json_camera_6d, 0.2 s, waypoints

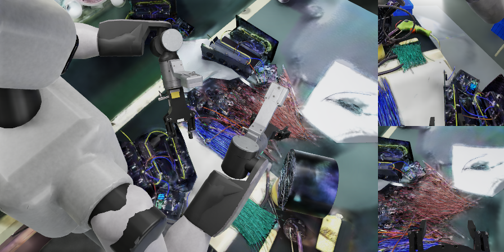R 228 -8 932, 46 -27 84, 83 48 -30, 70. L -18 28 968, 16 97 18, -91 22 -36, 40. Camera 973, 0 -49 -87
{"right": {"position": [0.228, -0.008, 0.932], "rotation": [0.321, -0.837, -0.443, 0.826, 0.476, -0.303], "gripper": 0.070}, "left": {"position": [-0.018, 0.028, 0.968], "rotation": [0.387, 0.102, -0.917, -0.907, 0.220, -0.358], "gripper": 0.040}}

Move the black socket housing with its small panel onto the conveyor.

{"right": {"position": [0.228, -0.008, 0.932], "rotation": [0.321, -0.837, -0.443, 0.826, 0.476, -0.303], "gripper": 0.070}, "left": {"position": [-0.014, 0.054, 0.972], "rotation": [0.376, 0.107, -0.921, -0.915, 0.199, -0.350], "gripper": 0.040}}
